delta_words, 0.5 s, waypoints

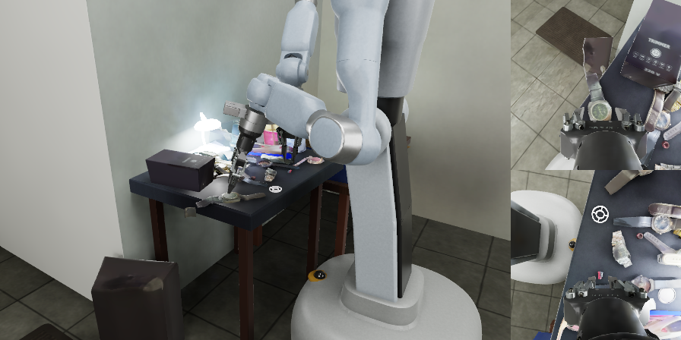R 114 544 1350, 0 100 0, -93 0 37, 27. L -77 544 1143, -34 94 -1, -4 -1 100, 67. Camera 592, 0 40 92, 100 0 0

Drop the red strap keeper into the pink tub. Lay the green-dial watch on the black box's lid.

R right 1 down 4 away 1 tipaway 0 close 1 L right 0 close 1
